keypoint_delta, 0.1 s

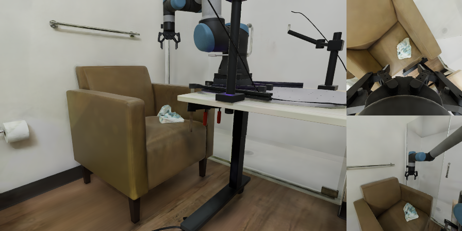R -27 -99 1436, 0 100 1, 99 0 17, 85. Camera 70, 0 24 97, 100 0 0

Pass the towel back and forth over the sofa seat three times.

R473602544503501494502500501
